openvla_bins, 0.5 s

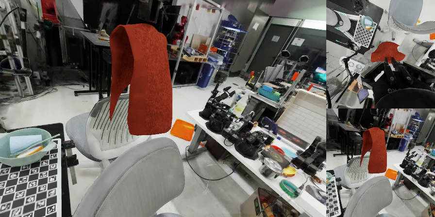R -27 -176 264, -26 84 48, 54 -29 79, 20. Camera 594, 22 -85 -48

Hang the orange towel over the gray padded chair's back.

122 172 127 128 125 124 0
